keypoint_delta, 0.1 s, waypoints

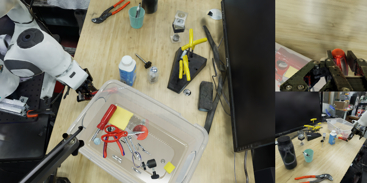R -170 762 374, 32 95 -2, -3 3 100, 32. Camera 815, 0 89 45, 100 0 0

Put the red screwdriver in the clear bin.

R498496501498501534501498471
